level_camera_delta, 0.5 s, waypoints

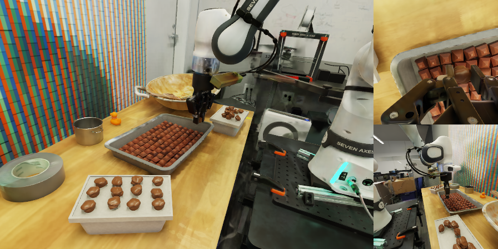R 72 305 689, 1 100 0, -65 0 -76, 24. Camera 414, 4 43 90, 100 -9 0

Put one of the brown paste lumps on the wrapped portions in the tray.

R461537469500490501499
